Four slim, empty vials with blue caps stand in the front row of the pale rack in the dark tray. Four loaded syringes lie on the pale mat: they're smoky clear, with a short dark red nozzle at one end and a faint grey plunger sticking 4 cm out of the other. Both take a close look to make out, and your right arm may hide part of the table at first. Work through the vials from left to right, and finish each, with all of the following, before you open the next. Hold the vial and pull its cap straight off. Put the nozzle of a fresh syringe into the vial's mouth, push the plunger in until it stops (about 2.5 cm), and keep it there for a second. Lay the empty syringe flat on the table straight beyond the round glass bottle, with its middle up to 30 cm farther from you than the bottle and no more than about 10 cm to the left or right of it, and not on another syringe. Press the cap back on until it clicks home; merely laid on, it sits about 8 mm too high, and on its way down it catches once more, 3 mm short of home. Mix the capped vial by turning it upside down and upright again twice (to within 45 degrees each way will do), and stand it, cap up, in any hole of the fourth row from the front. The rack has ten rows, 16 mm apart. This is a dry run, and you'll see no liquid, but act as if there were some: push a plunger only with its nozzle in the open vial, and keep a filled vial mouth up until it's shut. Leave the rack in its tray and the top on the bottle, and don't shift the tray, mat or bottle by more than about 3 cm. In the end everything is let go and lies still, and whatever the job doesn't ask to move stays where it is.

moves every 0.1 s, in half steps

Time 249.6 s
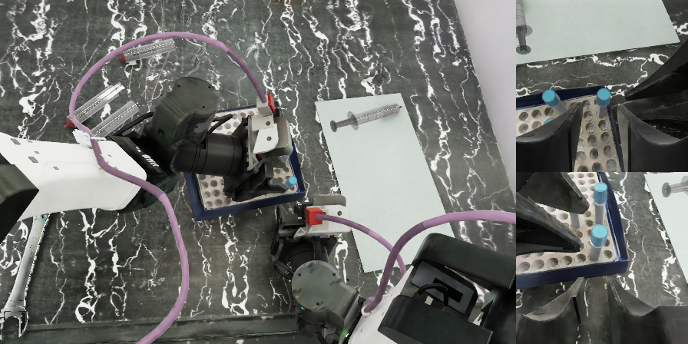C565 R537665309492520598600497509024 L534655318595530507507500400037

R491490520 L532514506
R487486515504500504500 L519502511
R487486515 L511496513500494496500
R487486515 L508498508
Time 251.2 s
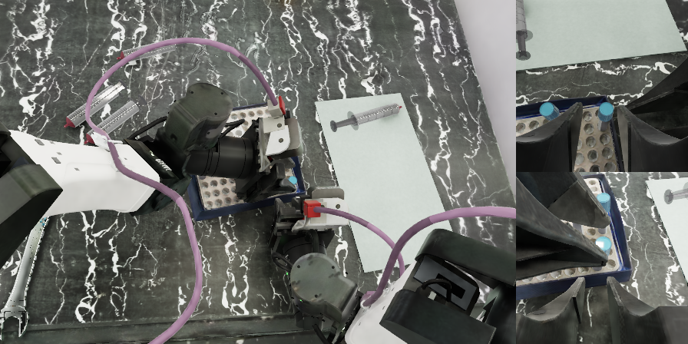C565 R535664311492519598600499509024 L537656319595529509510500400034

R491498514502496502500 L502502500500500502478
R491496524504496502500 L502502500500500500484
R490498530504496504500 L500504498
R494506530502498502500 L500506498
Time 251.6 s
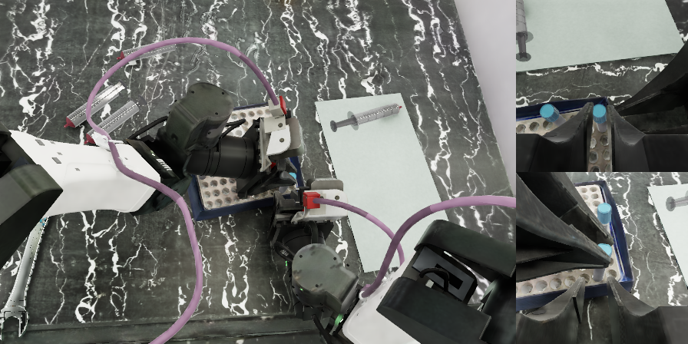C565 R535664315491518598600499509024 L537655319595529509510501400016

R496512530 L500506498
R497510520502500502500 L500504498
R495508512 L498504500
R494502504 L498502500
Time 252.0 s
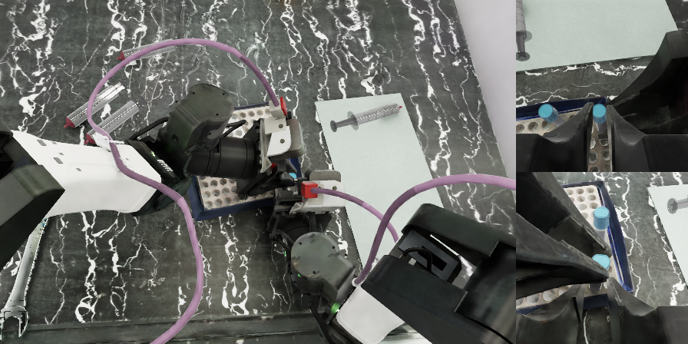C565 R535665318492519598600499509024 L537656319595529509510501400016

R494498504
R496500502
hold
hold
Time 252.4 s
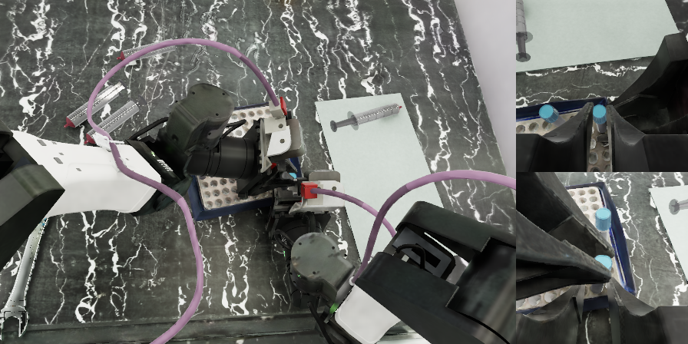C565 R535666318491518598600499509024 L537656319595529509510501400016

hold
R498496500
hold
hold
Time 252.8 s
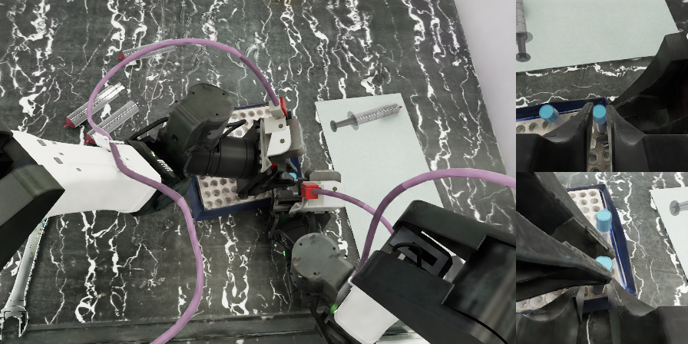C565 R535665318491517598600500509024 L537656319595529509510501400016

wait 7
R502504500 L498502500
R502504502 L496504502498500502500
R502506500498500498477 L496504502
R500508500498500498477 L498504500
R502512498496498496487
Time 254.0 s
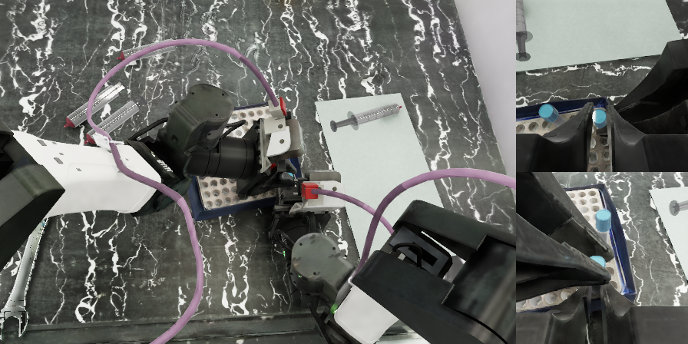C565 R535665318491517598600500509010 L537656319595529510510501400016

R502516498494498494491
R507536490487496487491 L498502498498500502484
R513556483481494479491 L498502500498500502484
R524584469470494468491 L498502500498500502486
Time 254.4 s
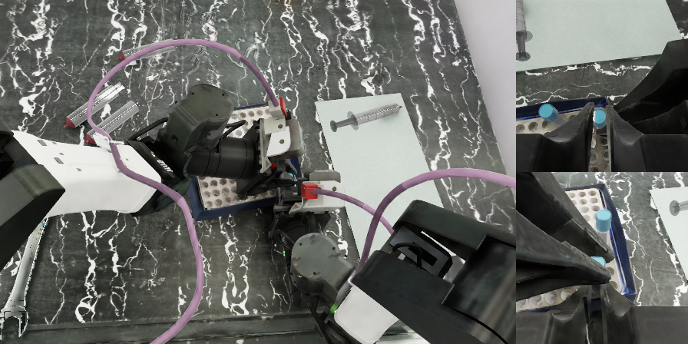C565 R535665318491517598600500509010 L537656319595529510510501400014

R533612456458492458491 L498502500498500502486
R543630444451490451491 L500502500498500502486
R552648435445488445491 L500502498
R556652429443488443491
R560658425441486441491
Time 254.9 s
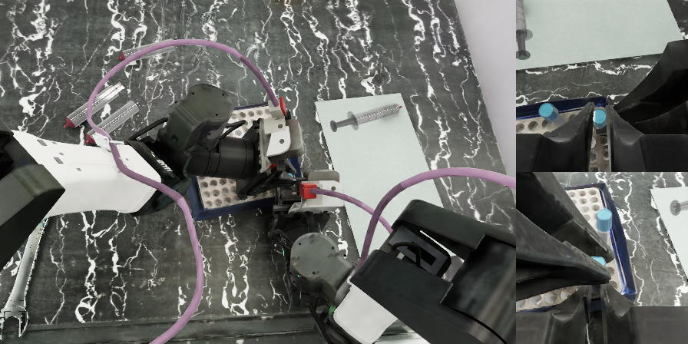C565 R535666318491517598600499509010 L537656319595529510510500401014

R560656425441488441491
R560656425441488441491
R558652427441488443491
R560652427441488443491
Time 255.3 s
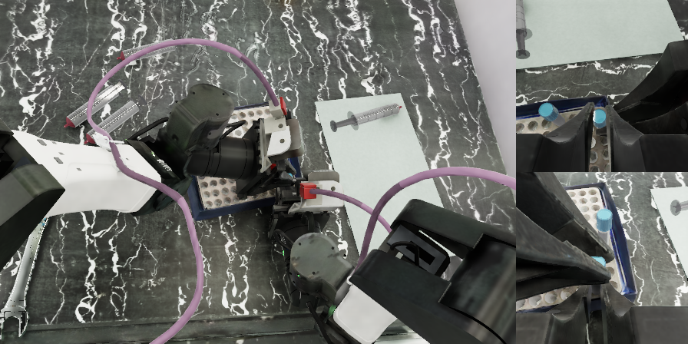C565 R535666318491517598600499509010 L537656319595530510510500401014

R560652427441488443491
R560654425441488441491
R560656425441488441491
R560656425441488441491
R560654425441488441491 L504478502506502494490
R560652427441488443491 L508458504513504489490
R560652427441488443491 L512432507519504483490
R560654427441488441491 L518408509525506475490
R560656425441488441491 L521382511532506470490
R560656425441488441491 L523358513536508464490
R560654425441488441491 L529332516542508458490
R560652427441488443491 L531308518549510453490
R560652427441488443491 L535288518553510447490
R560656425441488441491 L539268522559512443490
R560656425441488441491 L539264522559512443490
R560656425441488441491 L541260522561512441490
R560652427441488441491 L541260522561512441490
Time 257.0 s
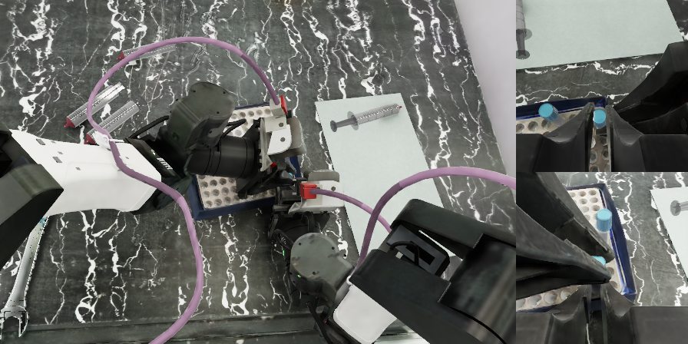C565 R534666318491517598600499509010 L537656319595530509510500400014

R560652427441488443491 L539260522561512441490
R560652427441488443491 L539260524561510441490
R560658425439488441491 L539260524561510441490
R560656425439488441491 L539260522561510441490
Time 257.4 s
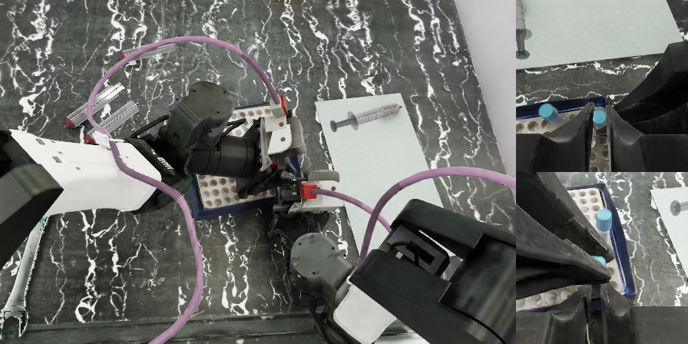C565 R534665318491517598600500509010 L537656319595530509510499400014

R560658425439488441491 L539260524561510441490
R560658425439486441491 L539264524561510441490
R558658423439486441491 L527318520551504453490
R558656423439486441491 L502460504519498483490
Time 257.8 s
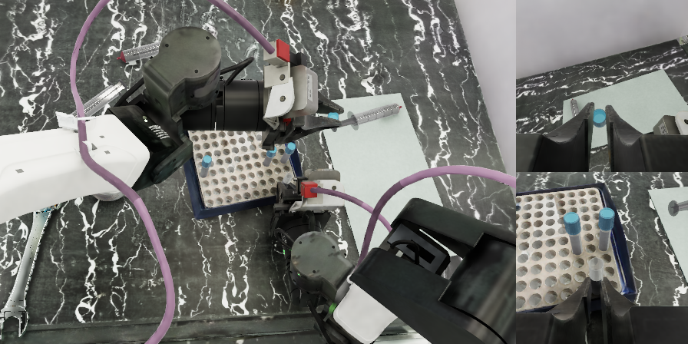C565 R535666318492517598600499508010 L543613322600495505507529405014

R556656423441486441491 L498576506492494508490
R558656423441486441491 L499610510481492517490
R558656423441486441491 L497596510481492517490
R558652425441486443491 L498550508489492509490
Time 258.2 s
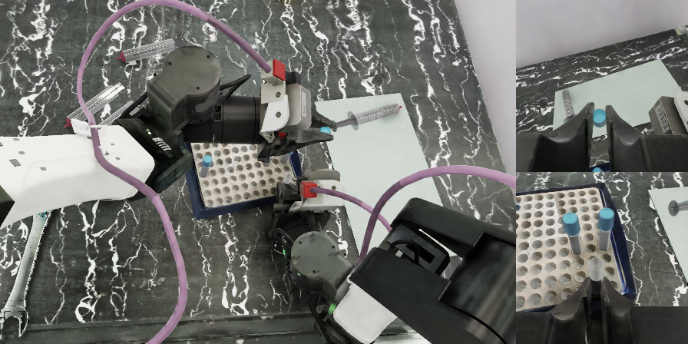C565 R535666318492517598600499508010 L543625322600500506506525403014

R558652425441486443491 L498510508496494504490
R558652425441486443491 L500494504
R558656423439486441491 L500494502
R558656423441486443491 L500492500
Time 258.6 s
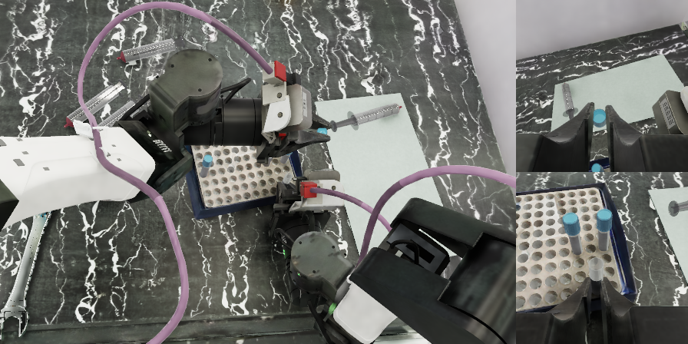C565 R535666318492517598600499509010 L542626323600502509508523403014

R558656423439486443491 L500490498
R558656423439486443491 L500490498
R558654423441486443491 L500488498
R556656423439486443491 L500486498
R558656423439486443491 L500486498
R558654423441486443491 L500486498
R558656423439486443491 L500486500
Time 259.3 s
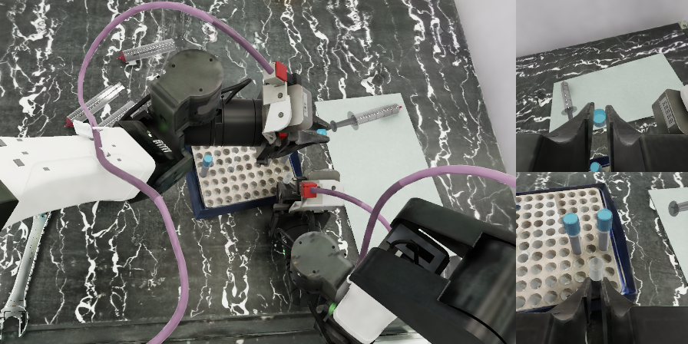C565 R535666318492517598600499509010 L542627323600502509508523403014

R556656423439486443491 L500488498
R558656423441486443491 L502488500
R556656421439486443491 L502492500
R558656423439486443491 L502496500
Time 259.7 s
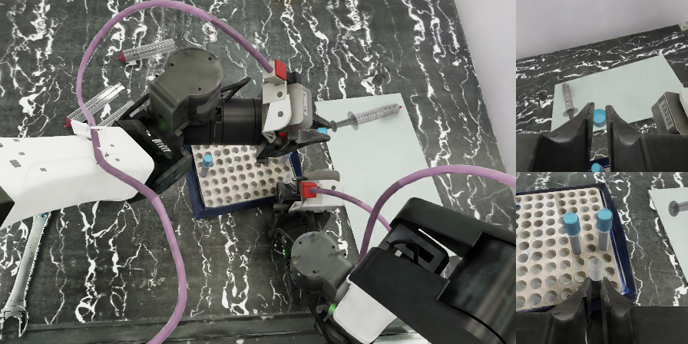C565 R535666318492517598600499509010 L542626323600502509508523403014

R558654423441488443491 L502496500
R560656423439488441491 L502496502
R545626440452490455522 L488512503492492508490
R534596458466492466522 L474528505481482515490
R524562473477496479519 L446528493471472522490
R521526491492502492500 L421530480464466528490
